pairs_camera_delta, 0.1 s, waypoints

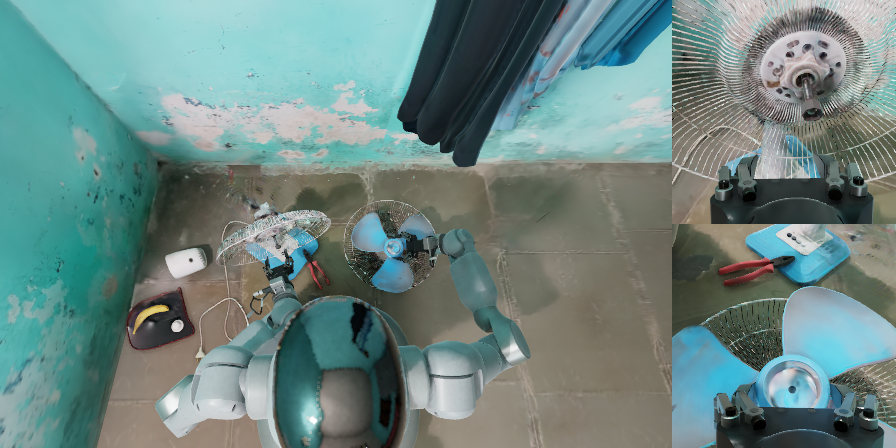R 235 99 1358, -62 12 78, -4 -99 11, 77. L -219 114 1215, -27 -53 81, 93 -36 8, 62. Camera 1450, 0 -34 -94

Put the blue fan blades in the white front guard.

R: position x=+6 y=-16 z=+28 rotation rx=-5.8 ry=-0.6 rz=+6.6 grip=-41 | L: position x=+13 y=-26 z=-35 rotation rx=+2.3 ry=-6.5 rz=+1.4 grip=+1
